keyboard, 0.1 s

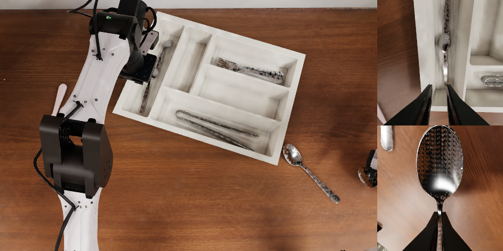R 504 861 153, -7 99 -8, 52 11 85, 6. L -109 800 423, 5 99 13, 95 0 -31, 22. Camera 903, 2 94 34, 100 -2 0

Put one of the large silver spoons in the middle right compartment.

R> a22 r8 w15 q1 x6 L> a29 f1 s6 i2 q1 l1 z7
